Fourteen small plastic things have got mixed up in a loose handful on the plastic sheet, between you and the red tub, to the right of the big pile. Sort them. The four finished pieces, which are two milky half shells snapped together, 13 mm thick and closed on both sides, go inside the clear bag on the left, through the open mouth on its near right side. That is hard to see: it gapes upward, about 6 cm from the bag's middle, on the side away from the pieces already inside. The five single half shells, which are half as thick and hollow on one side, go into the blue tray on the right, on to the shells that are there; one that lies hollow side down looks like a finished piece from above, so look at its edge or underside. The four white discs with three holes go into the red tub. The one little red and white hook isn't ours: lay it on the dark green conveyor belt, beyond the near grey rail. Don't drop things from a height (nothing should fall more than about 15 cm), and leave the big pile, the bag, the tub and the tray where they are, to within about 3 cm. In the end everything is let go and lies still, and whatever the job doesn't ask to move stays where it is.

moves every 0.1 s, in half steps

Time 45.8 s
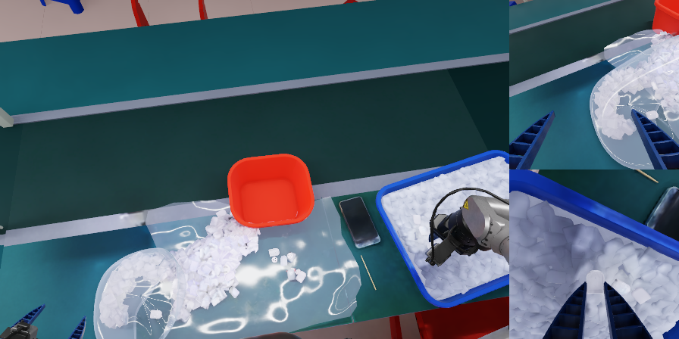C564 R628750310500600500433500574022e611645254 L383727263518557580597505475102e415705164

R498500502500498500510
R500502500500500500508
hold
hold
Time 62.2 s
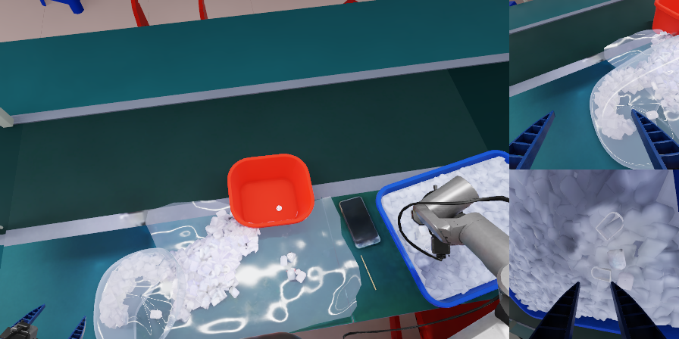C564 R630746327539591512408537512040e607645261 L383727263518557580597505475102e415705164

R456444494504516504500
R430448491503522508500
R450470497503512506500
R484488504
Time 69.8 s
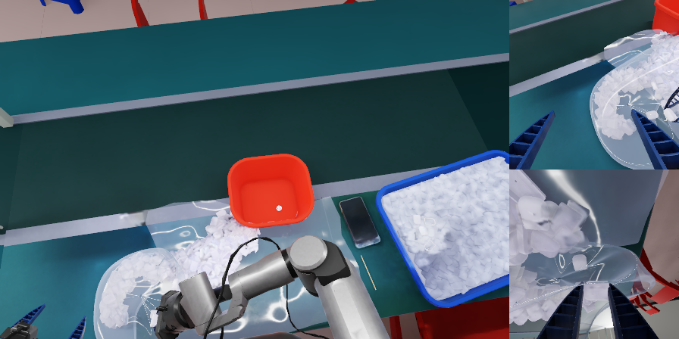C564 R428764259447585491494486401029e529684282 L383727263518557580597505475102e415705164

R490516497500500498514
R496506496500500498511
R498500498500500500509
hold
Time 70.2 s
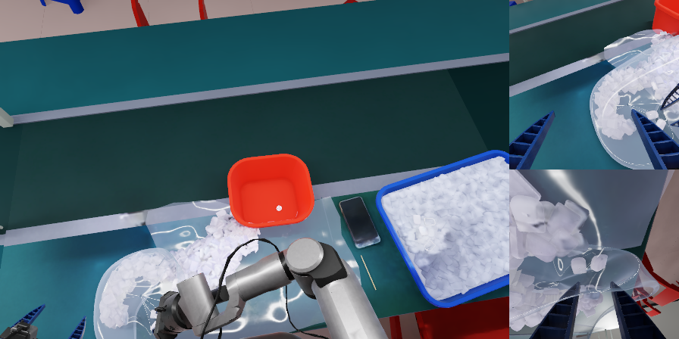C564 R428765259448585491493486401039e528685281 L383727263518557580597505475102e415705164

hold
hold
R516476502
R534452503
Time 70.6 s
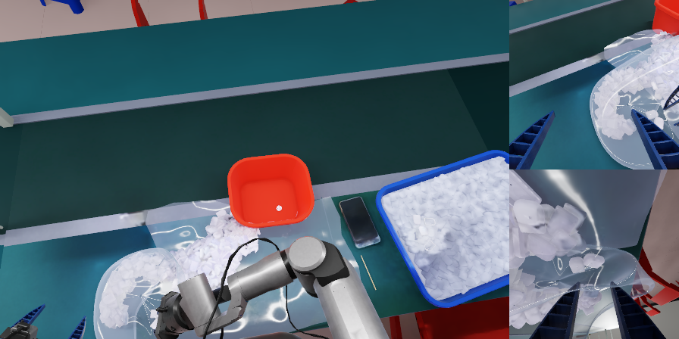C564 R430762258448585491493485401039e530683283 L383727263518557580597505475102e415705164

R563436510497512494490
R583434512493526485490
R591432511492530483494
R594432509492530483500
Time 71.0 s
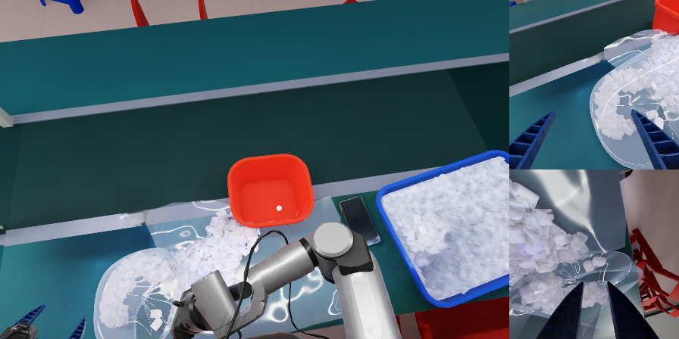C564 R447750260457590495473482406030e540676288 L383727263518557580597505475102e415705164

R595434511492530483500
R593434511493528485500
R553460509497516492500
R514486505
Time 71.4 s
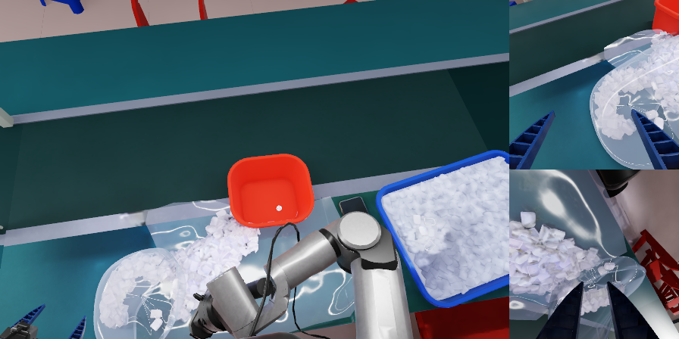C564 R461740262464593497457481412030e548669291 L383727263518557580597505475102e415705164

hold
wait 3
R522514522498512496500e518500500
R580552572491544485500e563506496
R660600616483582472500e612510484
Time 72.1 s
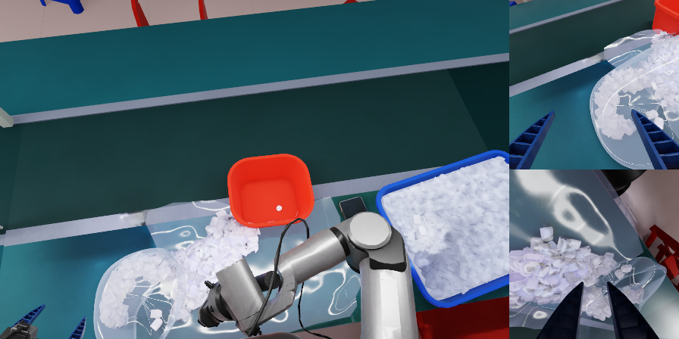C564 R472747272470595500437480425030e557669290 L383727263518557580597505475102e415705164

R733628627479606462500e644506469
R774626598482610458500e645498455
R762600555486594460500e621492449
R681560519491560473500e578492463
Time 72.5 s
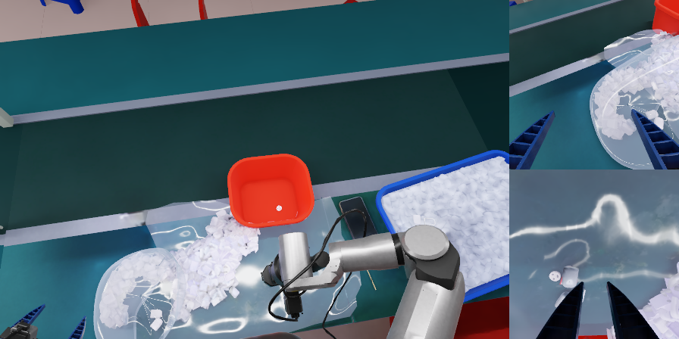C564 R520768289497600501401497485030e581669283 L383727263518557580597505475102e415705164

R576524501497524490500e532496483
R516506498
hold
hold
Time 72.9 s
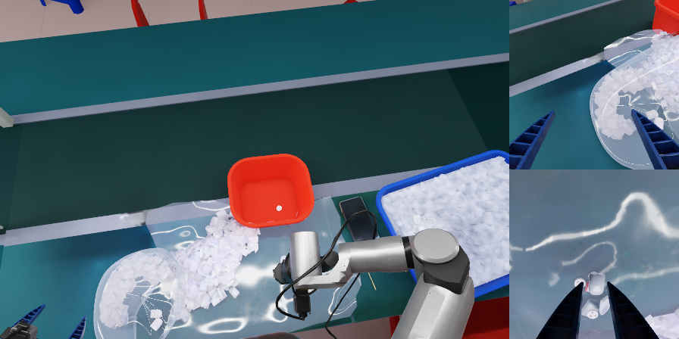C564 R526770290500600501400500491030e584669281 L383727263518557580597505475102e415705164

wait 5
R500508500501498486500
R498514500503496472500
R490518501502496482500
R494522501e469500513
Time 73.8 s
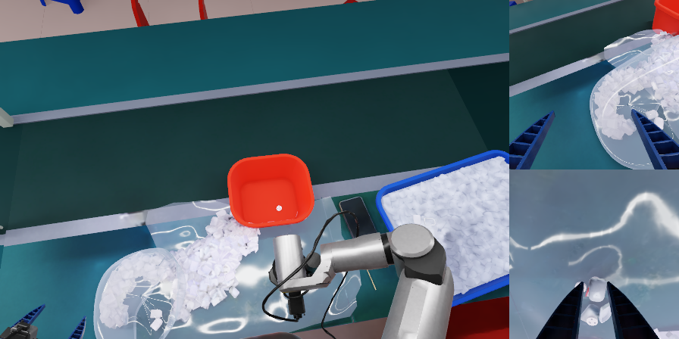C564 R526773289511599501401512490030e577672284 L383727263518557580597505475102e415705164

R502520502e485492509
R502514502
R500510502
R500508500
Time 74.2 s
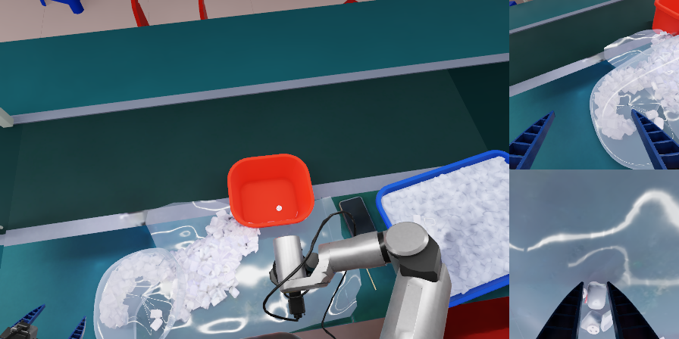C564 R527776290512599502401512490030e575671285 L383727263518557580597505475102e415705164

R498504498500500500470
R498502500500500500470e491494505
R498500500500500500478e493494505
R498500500500500500478
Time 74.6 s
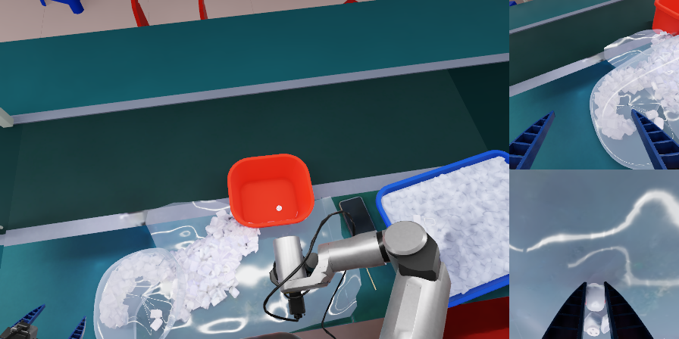C564 R527777289512599502401512490022e575670286 L383727263518557580597505475102e415705164

R498500500500500500478
R486472497
R474444494500498502490
R441430490501490512490
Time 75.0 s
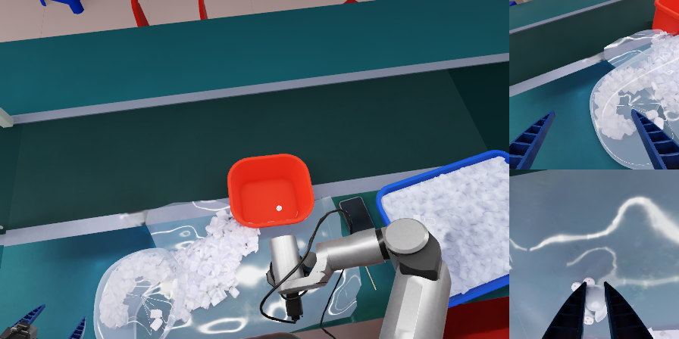C564 R525772288512599501401512489022e574668286 L383727263518557580597505475102e415705164

R419434484502488518490
R408436475500486518490e466460519
R406438473500484518490e458460520
R408438477502484518490
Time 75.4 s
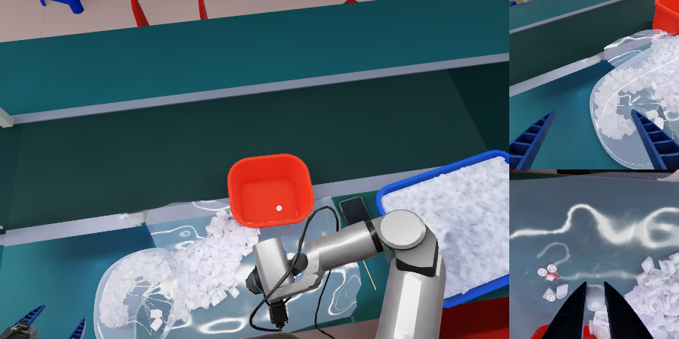C564 R505757283498600502402498479022e567661290 L383727263518557580597505475102e415705164

R408438473502486518490
R404438473502486518490
R406438473500484518490
R406438473500484520490e455466508
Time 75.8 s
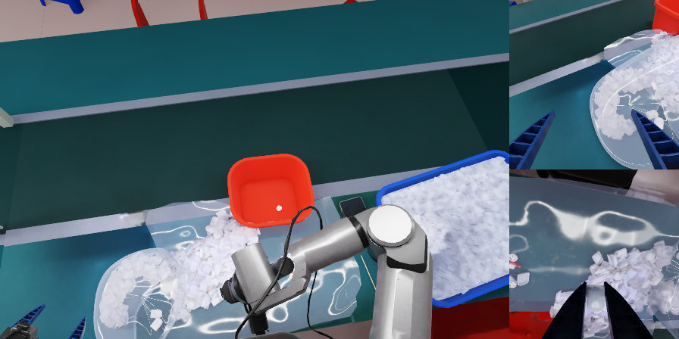C564 R486745277484599501406485469022e559657292 L383727263518557580597505475102e415705164

R406438475502486520490e453466508
R408438475502486518490
R406438473500486518490
R443462485501492510490
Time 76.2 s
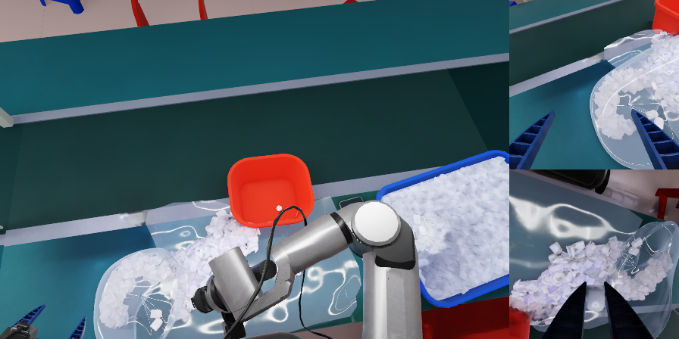C564 R469734272472596499412474461022e551653293 L383727263518557580597505475102e415705164

R482486496
hold
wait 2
R488506499500496502490e494506499
R456526496501486508490e478528500
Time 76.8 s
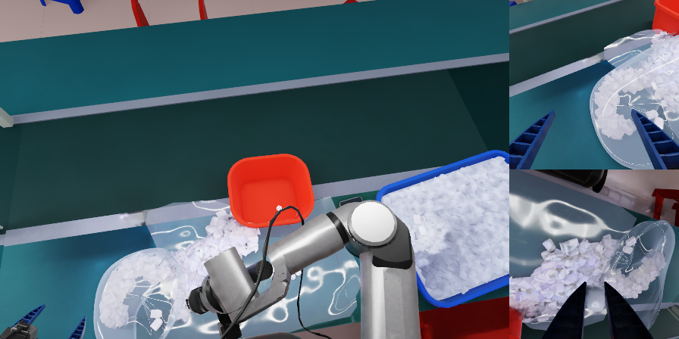C564 R465733272470595499414472458022e548654292 L383727263518557580597505475102e415705164

R417550486502474516490e458554496
R394570474502466520490e443574491
R383580465506460523490e434586480
R386580457510460523490e432588472
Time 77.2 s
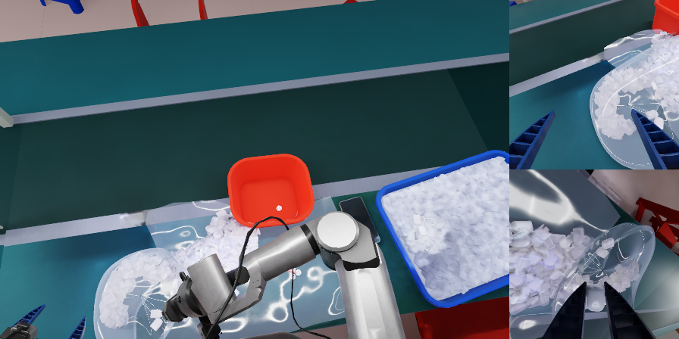C564 R445744268457590495431464438022e539666291 L383727263518557580597505475102e415705164

R398574448512464521490e439580466
R420558452510470517490e451564467
R453538465507480511490e470540477
R483516486502494504490e487516489
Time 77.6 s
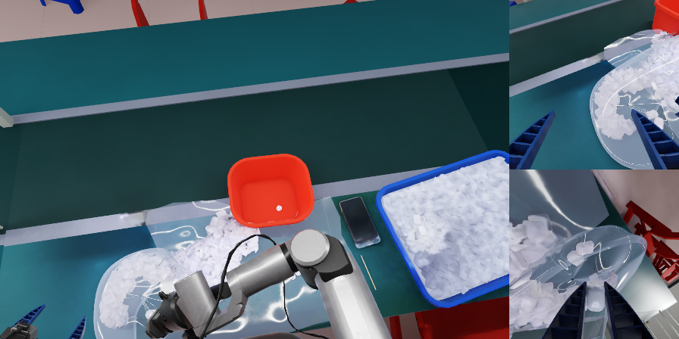C564 R429756260447585492451462422022e529679285 L383727263518557580597505475102e415705164

R498506496
hold
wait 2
R492510497
R486520495
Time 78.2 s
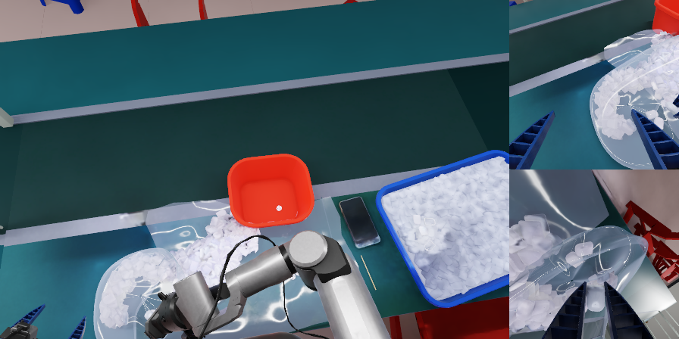C564 R427757259447585491451462422022e528680284 L383727263518557580597505475102e415705164

R486526495
R486526497
R486526499
R490516497500500498514
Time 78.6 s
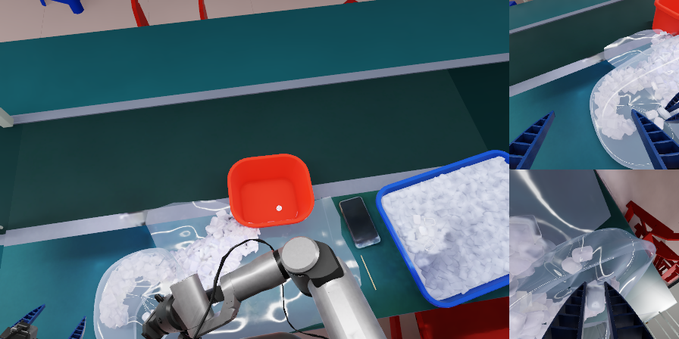C564 R425762259447585491451462422023e525682282 L383727263518557580597505475102e415705164

R498506500500500498511
R500500500500498500509
hold
hold
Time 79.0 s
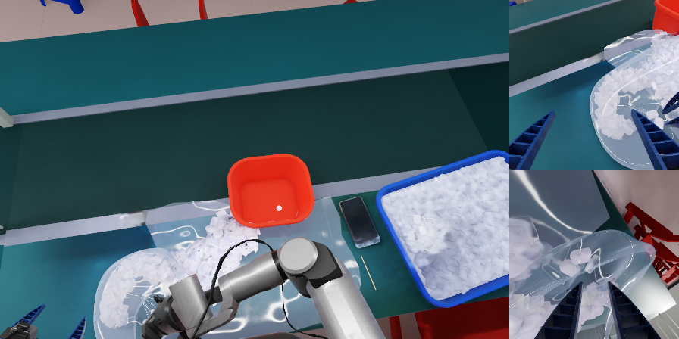C564 R424762258448585491452461421032e525682282 L383727263518557580597505475102e415705164

R502500504
R518476506
R533454509
R559436518498514496491
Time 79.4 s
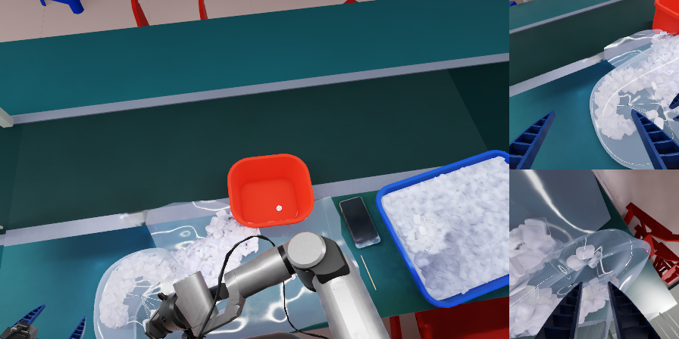C564 R428758259448585491451462422032e528680284 L383727263518557580597505475102e415705164

R580432524495526489491
R588432526495528489495
R588434528495530489500
R551460515497516494500
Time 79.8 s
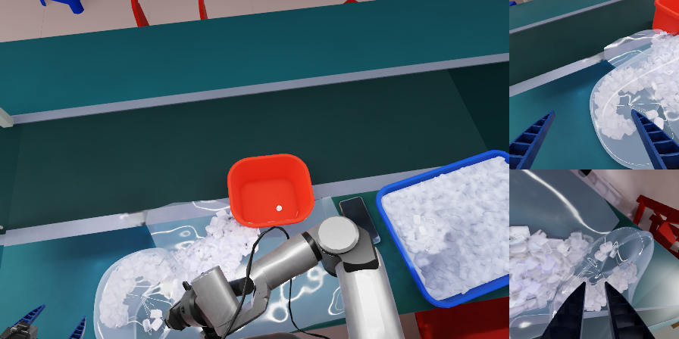C564 R446746265455589498432464436024e540672289 L383727263518557580597505475102e415705164

R512484503
hold
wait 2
R517508514498508498500e514500501
R566536548493528487500e544498504
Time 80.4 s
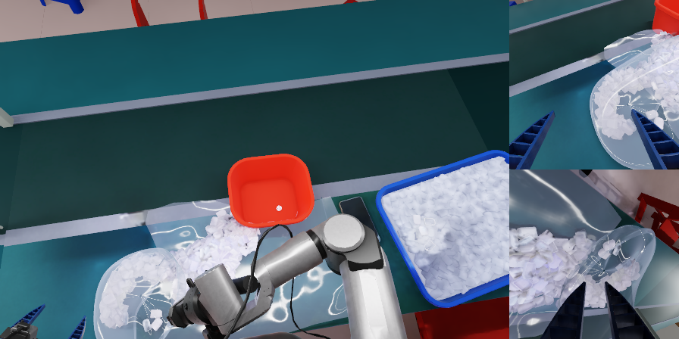C564 R451745268457590499427465441024e545670290 L383727263518557580597505475102e415705164

R636570587486554475500e582494504
R701592605481576466500e615488499
R746596598480588460500e630484486
R763586569480590460500e629480474
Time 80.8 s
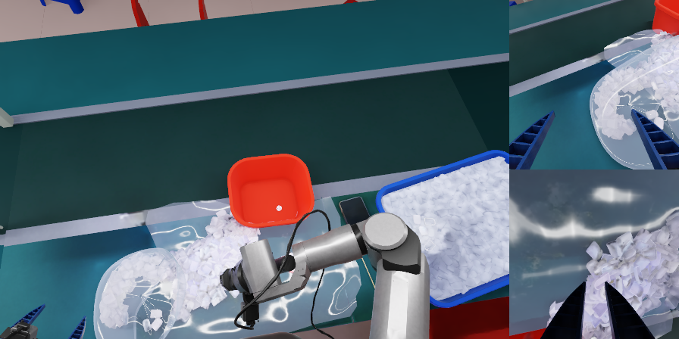C564 R491762288481598504402481494024e565668289 L383727263518557580597505475102e415705164

R752566538481584464500e618476467
R708544512487570471500e592478466
R633524500492544481500e557486475
R555510495497516492500e521496490
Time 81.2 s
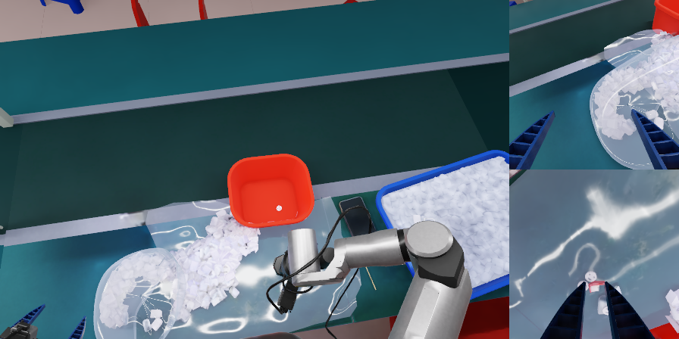C564 R526770291499600500406499535024e582664284 L383727263518557580597505475102e415705164

R512504497
hold
hold
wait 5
R500510500
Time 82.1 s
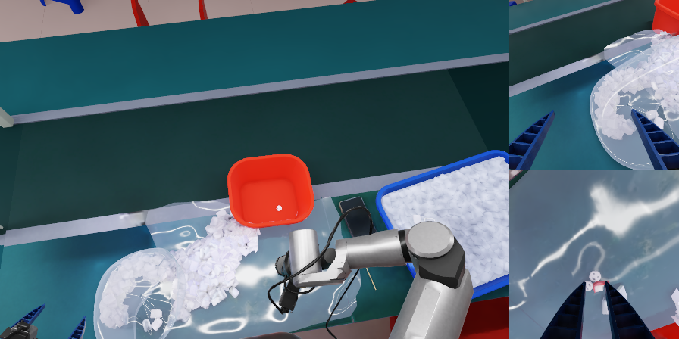C564 R527770291500600500407500537024e582664283 L383727263518557580597505475102e415705164

R500522498
R500526498
R500522498
R500518502
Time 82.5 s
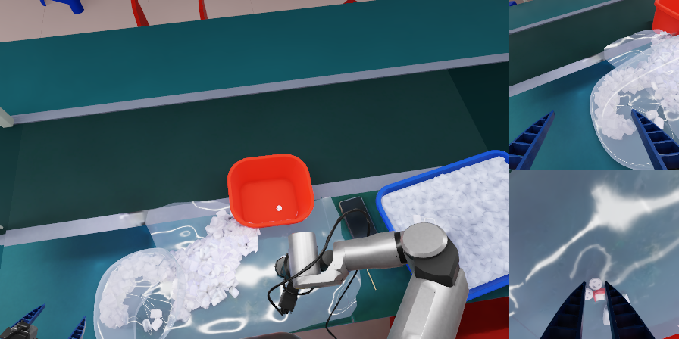C564 R527775291500600500407500536024e581667283 L383727263518557580597505475102e415705164

R500514502
R500510500
R500508500
R500504500500500500476
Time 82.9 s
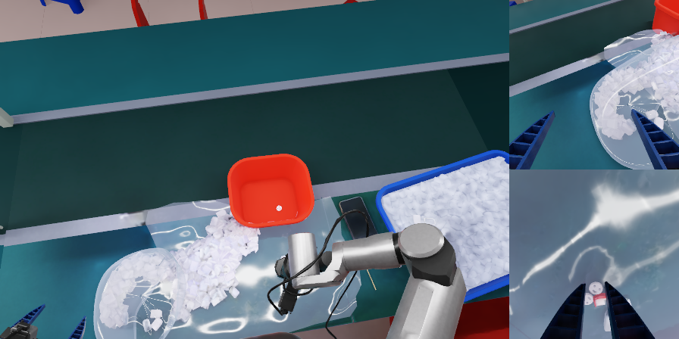C564 R527777291500600500407500536020e581668283 L383727263518557580597505475102e415705164

R500502502500500500476
R500500502500500500485
R500500502500500500485
R500500500500500500485
R500474500
R500450500
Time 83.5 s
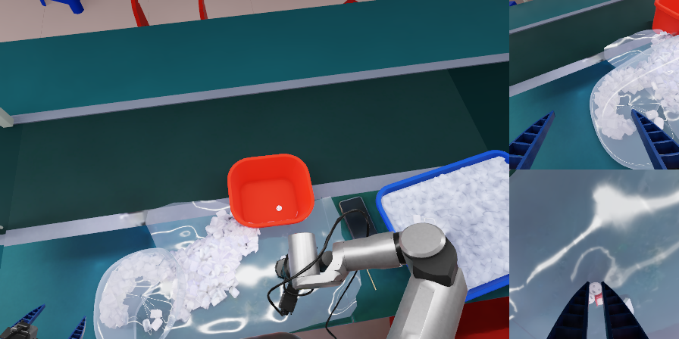C564 R528774290501600500407501536015e582666283 L383727263518557580597505475102e415705164

R497438508506516505490
R497442510507528507490
R496442524507528507490
R490438541507526507490
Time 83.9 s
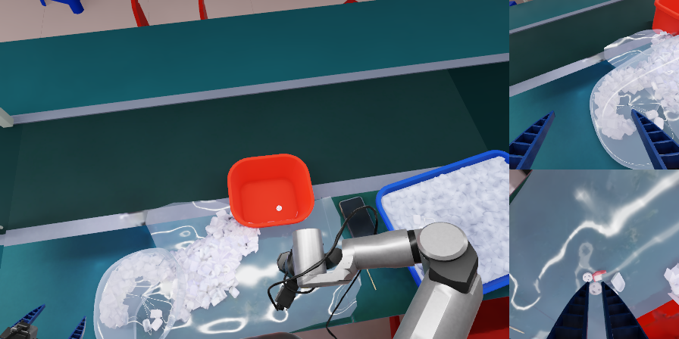C564 R527763292497600503415496552015e585660282 L383727263518557580597505475102e415705164

R483438569510522505490
R480442584508518503490
R477442592508518505490
R475442592508518505490
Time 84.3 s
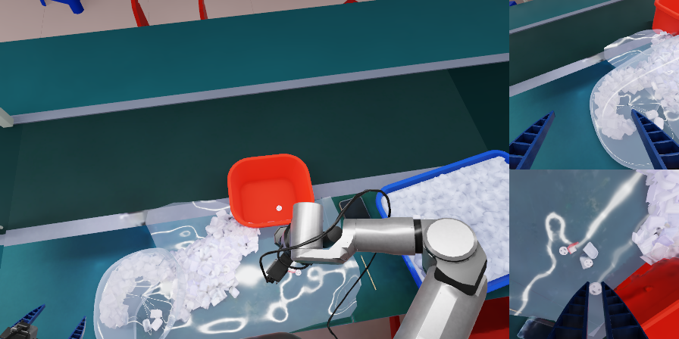C564 R524753306495600507422492562015e584655283 L383727263518557580597505475102e415705164

R477442590506516505490
R475442590506516505490
R475442592508518503490
R475442590508518503490
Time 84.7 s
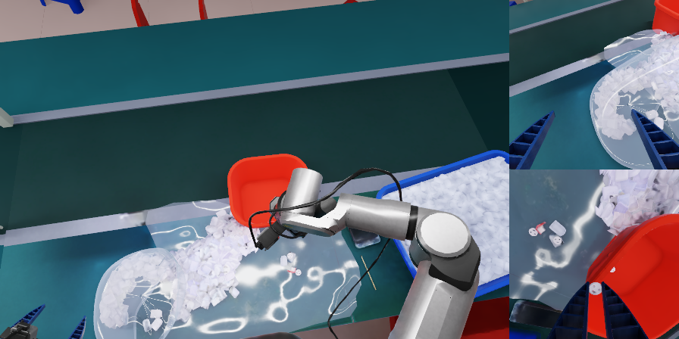C564 R519741325495599512432488572015e578651286 L383727263518557580597505475102e415705164

R485464555504510502490
R494486520
hold
hold
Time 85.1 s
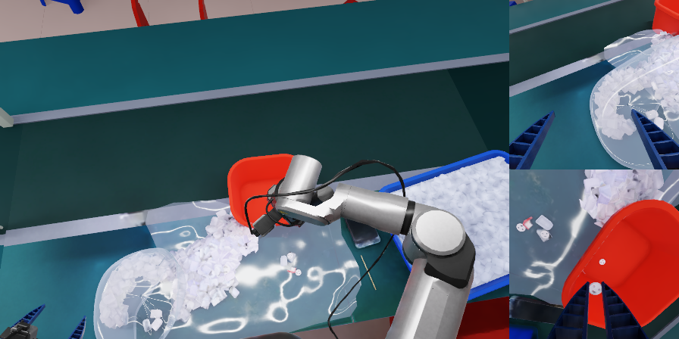C564 R518738330494599513434486574015e575651287 L383727263518557580597505475102e415705164

hold
R495510510502504502490e496508502
R487540533504514504490e479526508
R481576556505524507490e460550514
R484604565507528507490e449568513
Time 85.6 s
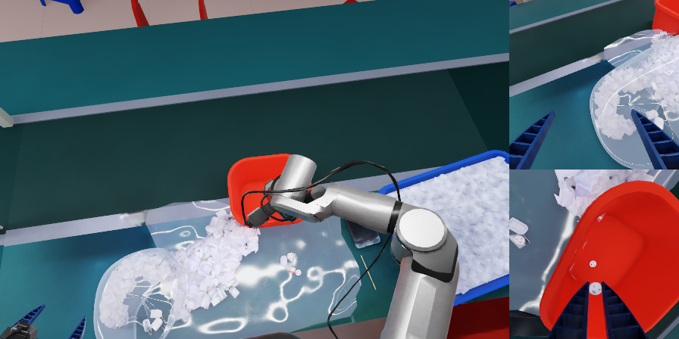C564 R515745337492598517441482579015e571655289 L383727263518557580597505475102e415705164

R490612561508528505490e447574509
R498602544506524503490e451566503
R500568526504516500490e466544501
R503530508500506498490e486520499
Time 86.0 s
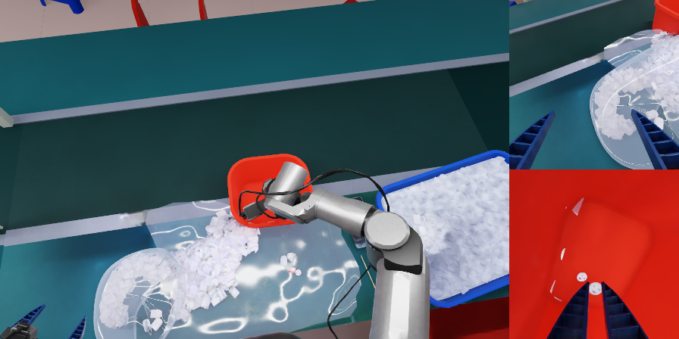C564 R514764347493597523455476586015e563667290 L383727263518557580597505475102e415705164

R502506502
hold
hold
hold
R500500500500500500514
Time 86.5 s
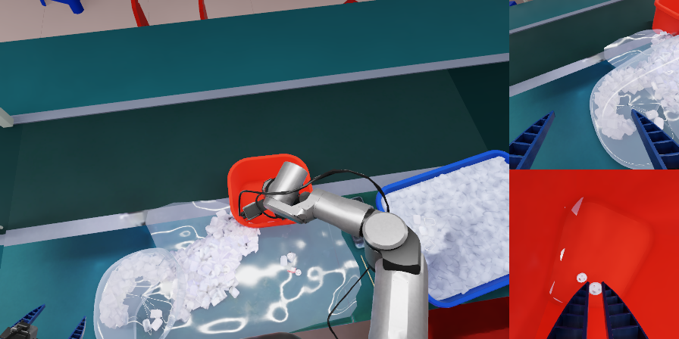C564 R514764347494597523456477587016e562668290 L383727263518557580597505475102e415705164

R500500502500500500510
R500500502500500500508
hold
hold
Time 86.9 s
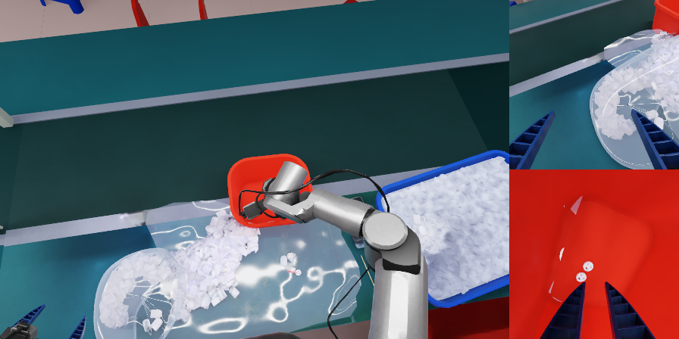C564 R514764347494597523456477587025e562668290 L383727263518557580597505475102e415705164

hold
R500474498500506502500
R500446498498510502500
R502432500494522501500
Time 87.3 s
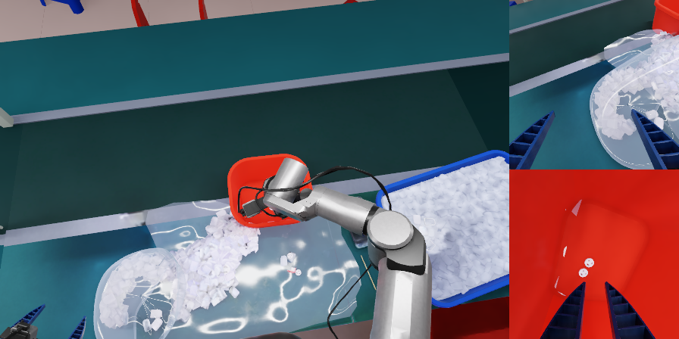C564 R514760346494597522459478588025e563666290 L383727263518557580597505475102e415705164

R502434496492532501500
R513432467492532501500
R524428438494528501500
R532432419494524501500
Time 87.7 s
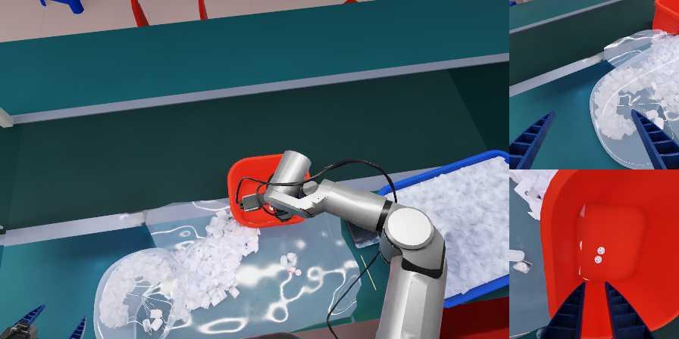C564 R517745336498599515484485597025e569656289 L383727263518557580597505475102e415705164

R530434414494520501500
R532436413494520499500e552436479
R530436414494522501500e547430474
R522462454498512500500
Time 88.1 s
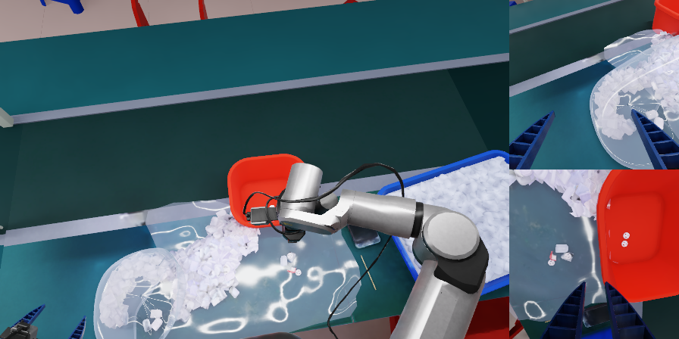C564 R523733319499599510499490599025e578646286 L383727263518557580597505475102e415705164

R509486491
hold
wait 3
R509524493498504498500e502512500
R525586468494510497500e510540499
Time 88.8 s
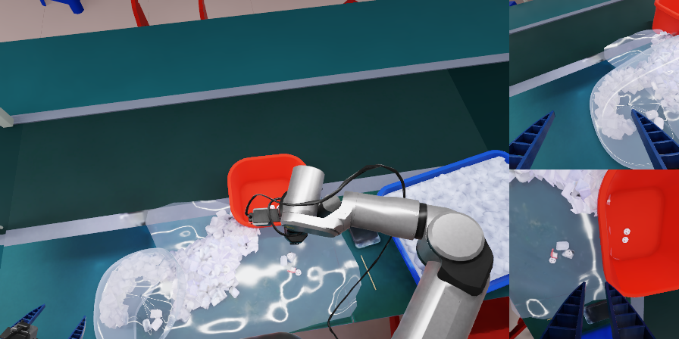C564 R524733319500599511501489599025e580645285 L383727263518557580597505475102e415705164

R537654425488514497500e518574496
R543684382484514498500e523592488
R533662363482510502500e524586482
R521606389484506502500e518558484
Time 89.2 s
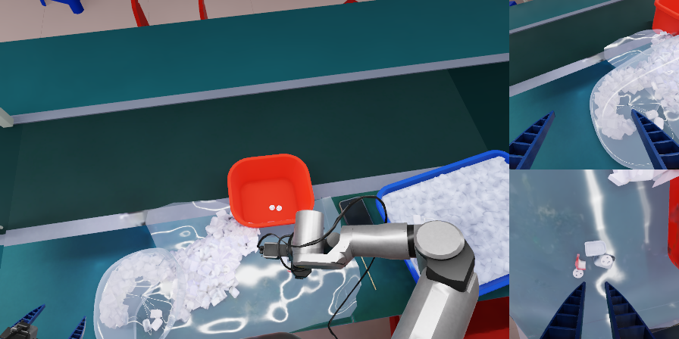C564 R532767298501600503511497599025e584661283 L383727263518557580597505475102e415705164

R507544444490502501500e507526493
R499510486
hold
hold
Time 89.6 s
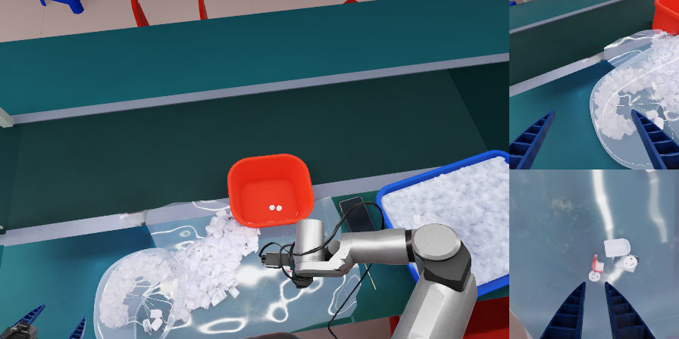C564 R532770294500600500512500599025e584664282 L383727263518557580597505475102e415705164

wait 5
R500512498
R500522498
R502524496
R502522498
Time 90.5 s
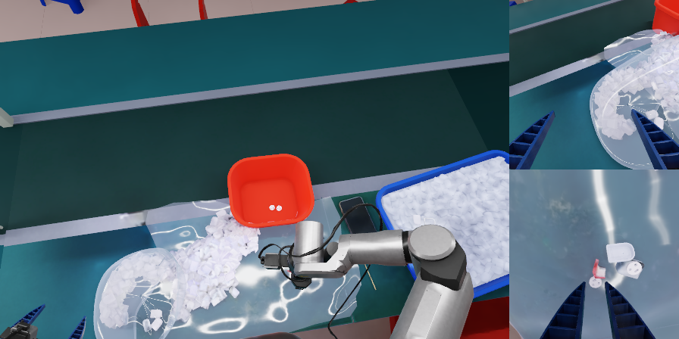C564 R532774294500600500512500599025e583666282 L383727263518557580597505475102e415705164

R502518500
R502516500
R502512498
R502510498
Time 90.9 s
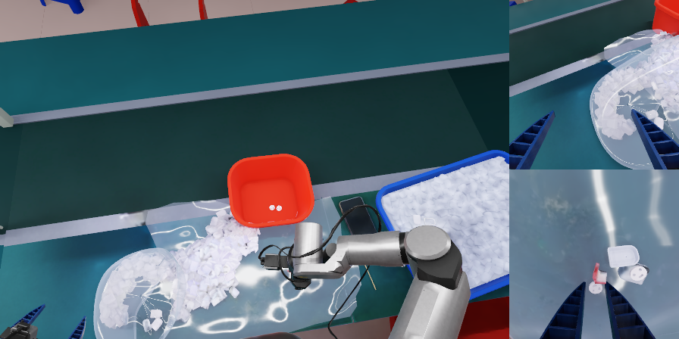C564 R532777294500600500512500599025e583668282 L383727263518557580597505475102e415705164

R502506500500500500475
R502502500500500500475
R502500500500500500485
R502500500500500500484
R502500500500500500484
R502474500
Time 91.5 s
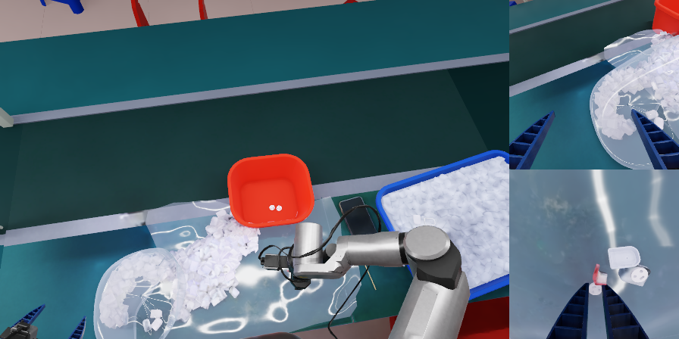C564 R532777294500600500512500599016e583668282 L383727263518557580597505475102e415705164

R502448500502502500490
R497440506508516505490
R497448506509528509490
R495450516509530509490
